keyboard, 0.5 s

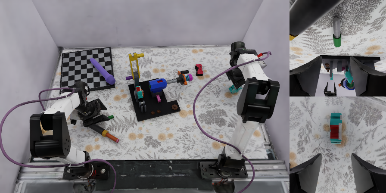R 441 857 592, 47 87 15, 31 0 -95, 56. L -215 900 440, 27 96 7, -31 2 95, 56. Camera 963, -2 86 51, 100 2 0

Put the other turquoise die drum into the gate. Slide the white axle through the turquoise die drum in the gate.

R> d10 f20 w5 x6 L> d7 f24 w4 i1 q1 l1 x13
